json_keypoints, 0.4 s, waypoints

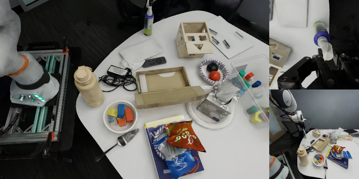R 536 387 219, 15 10 -98, -47 88 1, 26. Camera 409 -407 804, 3 45 -89, 100 -6 0
{"arm": {"points": [518.0, 375.5, 336.9, 546.7, 366.6, 218.4, 524.8, 407.4, 219.1]}}

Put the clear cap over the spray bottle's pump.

{"arm": {"points": [520.8, 377.5, 333.3, 547.5, 379.9, 215.9, 538.1, 397.9, 215.9]}}
